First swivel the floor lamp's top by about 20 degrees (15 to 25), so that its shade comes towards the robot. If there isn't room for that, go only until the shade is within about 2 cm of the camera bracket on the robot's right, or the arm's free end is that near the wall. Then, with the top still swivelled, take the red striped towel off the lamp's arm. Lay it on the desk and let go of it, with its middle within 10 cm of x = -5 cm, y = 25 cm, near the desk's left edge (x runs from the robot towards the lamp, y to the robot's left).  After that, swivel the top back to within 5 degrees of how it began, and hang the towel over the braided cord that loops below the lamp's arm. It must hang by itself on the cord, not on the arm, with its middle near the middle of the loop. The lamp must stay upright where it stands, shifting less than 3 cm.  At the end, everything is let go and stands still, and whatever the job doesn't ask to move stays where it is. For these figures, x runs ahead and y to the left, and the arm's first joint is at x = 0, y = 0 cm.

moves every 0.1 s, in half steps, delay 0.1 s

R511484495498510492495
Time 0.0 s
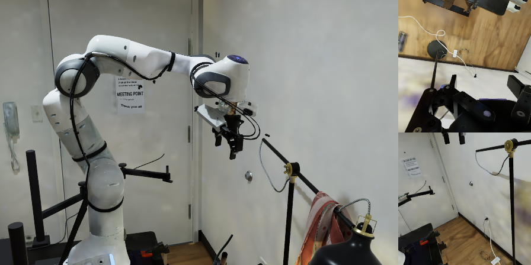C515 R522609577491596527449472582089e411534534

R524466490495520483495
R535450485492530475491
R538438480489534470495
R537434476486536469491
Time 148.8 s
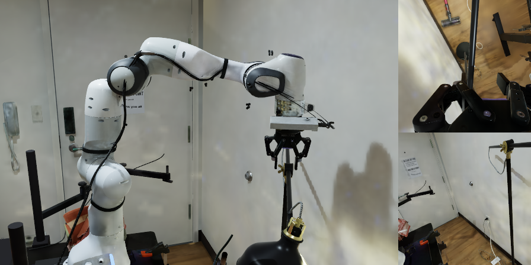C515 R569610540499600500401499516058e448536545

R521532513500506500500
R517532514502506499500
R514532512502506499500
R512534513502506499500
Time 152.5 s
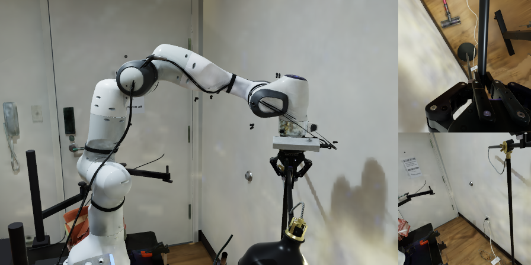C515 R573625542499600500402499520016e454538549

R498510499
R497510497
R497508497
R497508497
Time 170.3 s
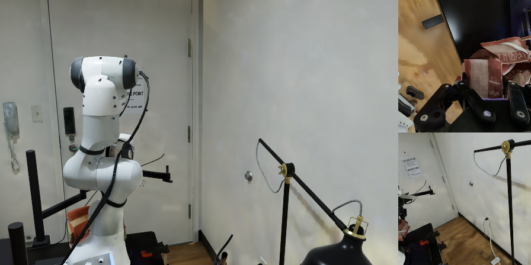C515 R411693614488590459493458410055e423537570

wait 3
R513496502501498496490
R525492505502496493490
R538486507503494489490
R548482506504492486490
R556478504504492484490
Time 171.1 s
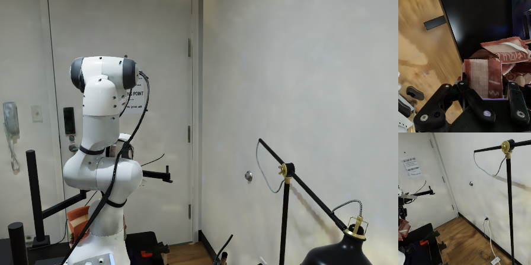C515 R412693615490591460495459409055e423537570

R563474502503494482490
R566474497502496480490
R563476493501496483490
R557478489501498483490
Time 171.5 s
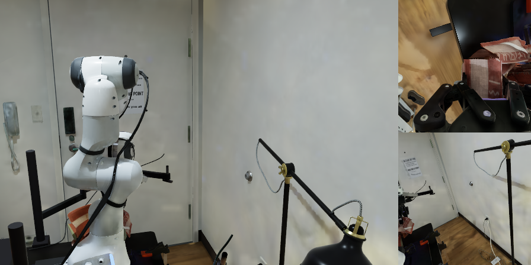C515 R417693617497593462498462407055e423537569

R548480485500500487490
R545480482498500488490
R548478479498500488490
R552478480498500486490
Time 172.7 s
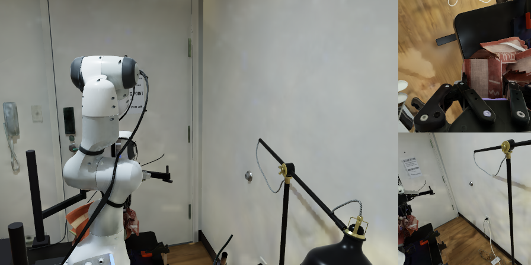C515 R423692619504594466498466406055e424536568

R525482472494500494490
R523482472494500495490
R523482472493500496490
R523482472493498496490
R521484473493498496490
R521484473493498496490
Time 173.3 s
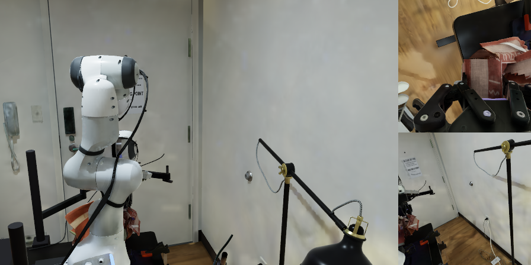C515 R424692619505594466497466406055e424536567

R519484473493498496490
R517484474493498496490
R517486472493498496490
R517486472493498496490
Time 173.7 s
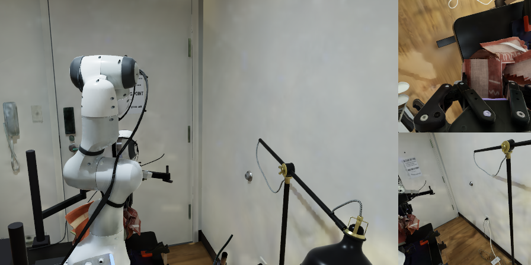C515 R425692619505594467497467406055e424536566

R517486472493498496490
R515486473493498496490
R509488487
R504490507
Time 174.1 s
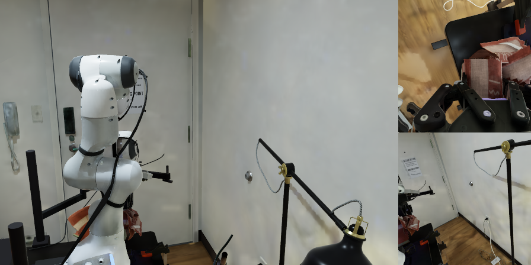C515 R426691614507593463497463407055e423535565

R501492516
R501496516
R500498515
R500500513
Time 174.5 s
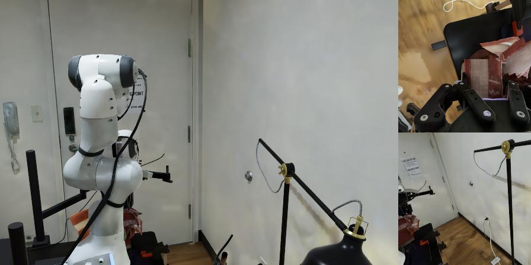C515 R427690614508593463497463407055e423535563

R499502511
R499502509
R497504505
R499504502
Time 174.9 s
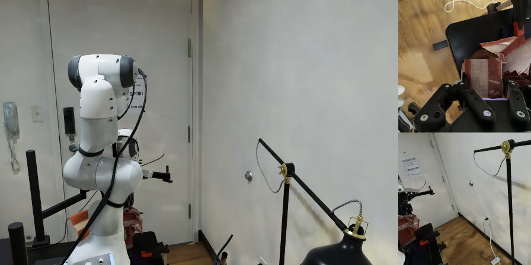C515 R427689615507593464497464407055e423535563

R498504501
R498504501
R498506501
R498504501
R498504501
hold
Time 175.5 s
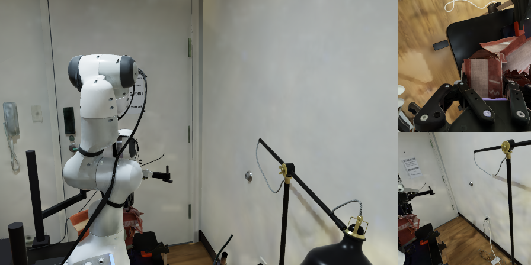C515 R427689615507593464497464407055e423535564

hold
hold
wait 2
R518480505507496488490
R535458512513490475490
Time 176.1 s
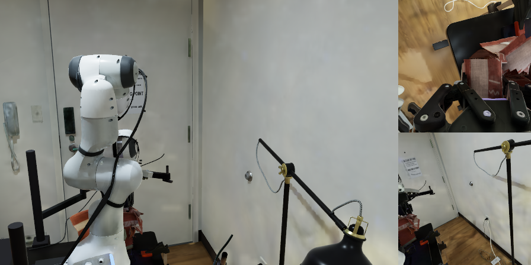C515 R427690615508593464497464407055e423535564

R551436516520486463490
R557420516525484457490
R555408510526482454490
R553404503528480454490
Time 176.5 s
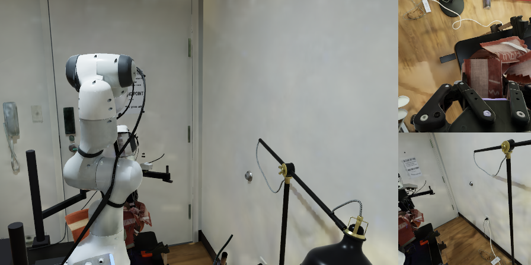C515 R434684620524593471499470405055e422534558

R553400494524482455490
R551398489521482458490
R549392483516484462490
R547388482510486464490
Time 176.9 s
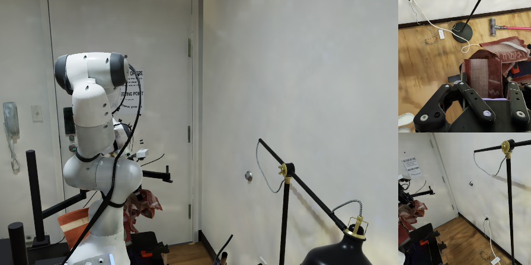C515 R442671622545588482504478402055e419532545

R541386477508486466490
R537384476505484467490
R529384472503482468490
R522384468501480468490
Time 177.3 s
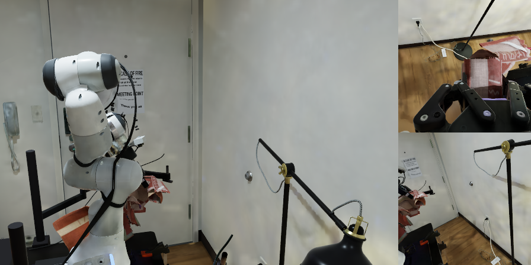C515 R448656621559579486505479402055e415534531

R510384464499484471490
R500386460498486473490
R491388457496490474490
R483388457495492476490
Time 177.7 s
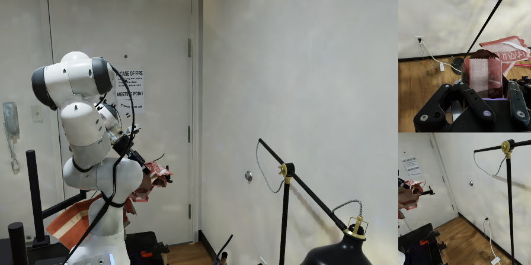C515 R450640617571570488507477403055e413537518

R473390458494494481490
R464394457493496483490
R459398456492498486490
R457400455492498486490
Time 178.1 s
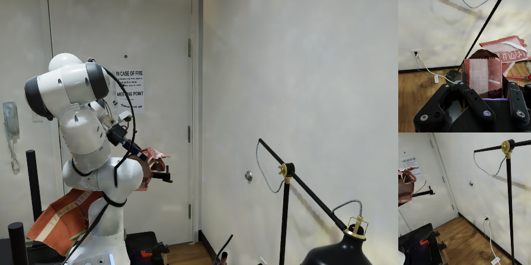C515 R448624612579560487505473404055e412540509

R456404457492498488490
R456408457495498489490
R456410459495498491490
R457414461496498493490
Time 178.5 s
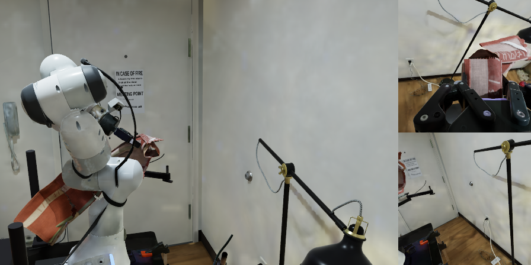C515 R444610607584552484501470405055e412543504

R466440471
R475466478
R483488484
R486498488
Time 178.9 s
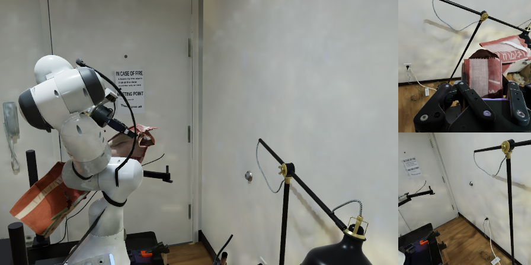C515 R441600604586548484500469405055e411545501

R486502490
R486502490
R489500491
R492498494
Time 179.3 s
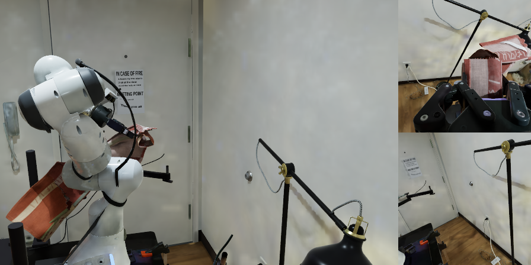C515 R440601603586549484500468405055e411545501

R497496497
hold
hold
hold
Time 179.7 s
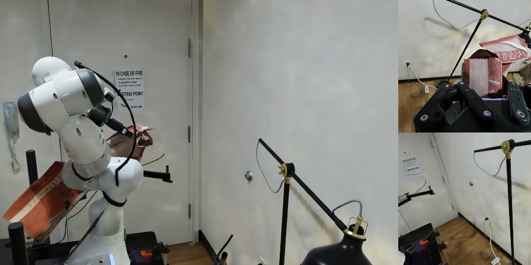C515 R439600602585550485502468405055e411546499

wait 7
R502532501503500495490
R505560503508500491490
R509586508510500486490
R510602514516500485490
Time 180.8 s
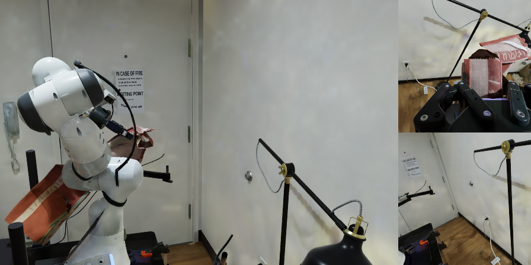C515 R439603602586548484501468405055e411545500

R518604526520498496490
R526602536523498508490
R525574534520498511490
R533570540522498516490
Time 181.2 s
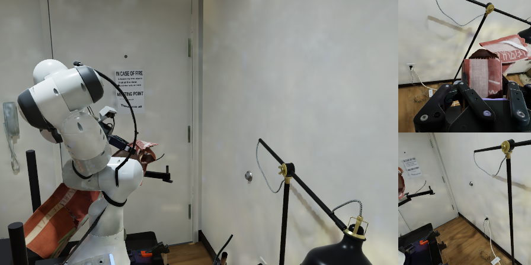C515 R441617604587547488501474404055e410544502

R537570547525498522490
R534558542522498518490
R541560544524498518490
R544564549527496519490
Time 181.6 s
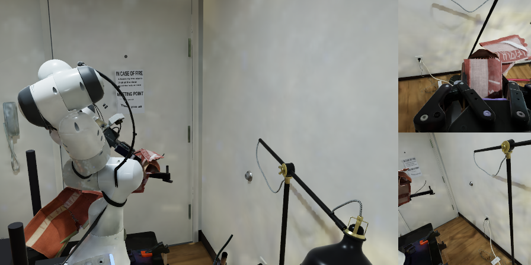C515 R444627609581557492504481402055e410543504

R540554542524496516490
R543560543526496515490e508492512
R544566547526496517490e508488520
R536558541523498514490
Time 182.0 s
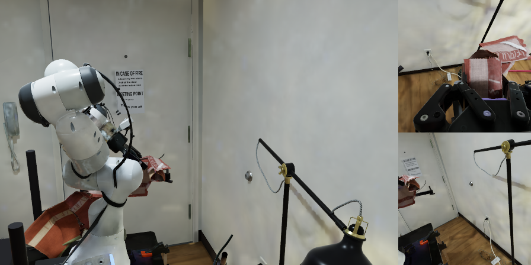C515 R449635614575566498507490401055e411543505

R531570539525498520490
R524580543528498523490
R519568536525498520490
R501574523514498519490
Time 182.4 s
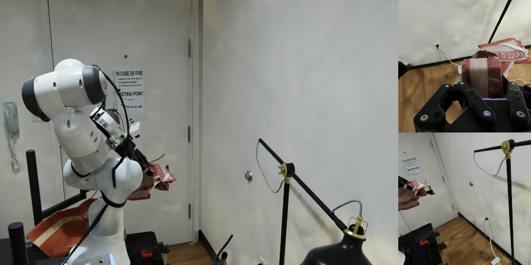C515 R453644620568573506509500400055e411541508

R481580514507496517490
R460584506503494516490
R449588499498494515490
R439586491496494516490
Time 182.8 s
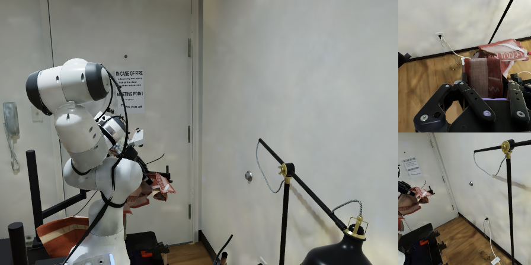C515 R451654621561579508511502401055e412538514

R429586488496494516490e529478560
R424588485495492516490e528478565
R424588484495494518490
R444568488498496515490
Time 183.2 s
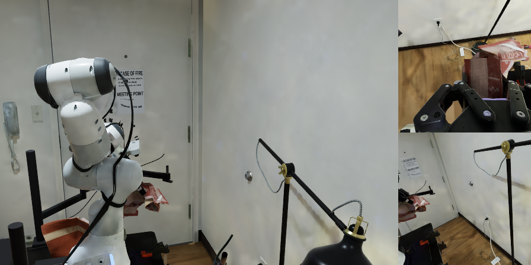C515 R443664619556583507515498401055e415535521

R455564489495496518490
R462562491494496523490
R467552495498496520490
R473552494494496523490
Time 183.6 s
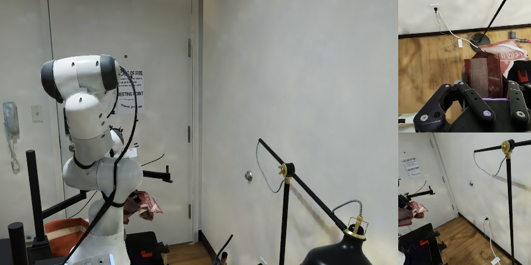C515 R438672617550586504518495402055e416534529

R476550497494494523490
R480548498492494523490
R482538497495494518490
R485534498496494516490
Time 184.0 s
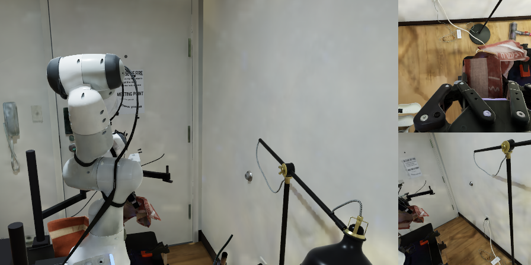C515 R436678616543590501521492402055e418533535

R485530500496494514490
R488530502496496516490
R490530501496496516490
R490530503496496516490
